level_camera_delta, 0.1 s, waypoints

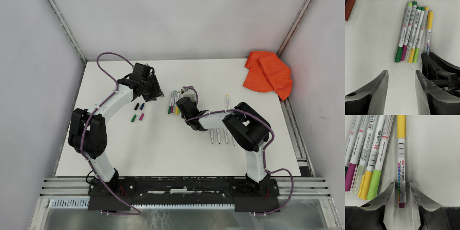R 43 929 556, -8 56 83, 99 -1 10, 22. L -96 820 568, 31 79 54, 89 -43 12, 34. Camera 949, -3 87 49, 100 3 0

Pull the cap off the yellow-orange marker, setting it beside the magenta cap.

R500500500500500500497 L500500500500500500501
